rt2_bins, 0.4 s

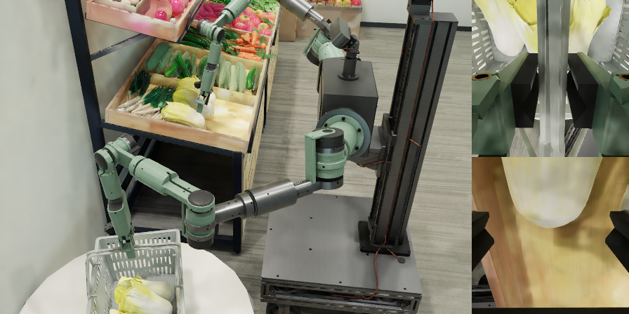R 513 -303 365, 23 6 -97, -10 -99 -8, 73. L 567 520 329, -10 -2 -100, 27 -96 0, 18. Camera 109 1551 1407, 11 -82 -56, -99 -14 0

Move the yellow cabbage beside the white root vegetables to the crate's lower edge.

0 137 129 89 128 128 121 0 128 129 115 128 128 128 255
